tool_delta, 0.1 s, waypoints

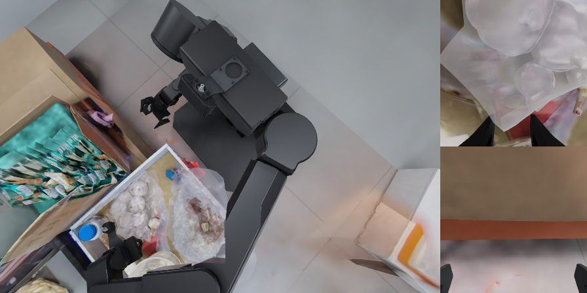R -337 992 284, -69 56 -46, -63 -16 76, 99. L -281 758 -217, 8 100 5, 87 -9 48, 30. Base. Camera 801, 0 99 15, 100 0 0

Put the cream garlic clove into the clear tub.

R500500500501500498500 L497504514500500501499
